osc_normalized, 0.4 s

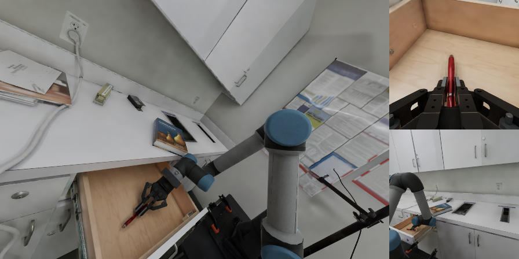R 373 374 -132, -24 75 -61, 95 30 0, 11. Camera 238 690 356, 46 -84 -29, -59 -54 60

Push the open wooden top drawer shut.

[0.000, -0.002, 0.003, 0.000, 0.000, 0.000, 0.27]
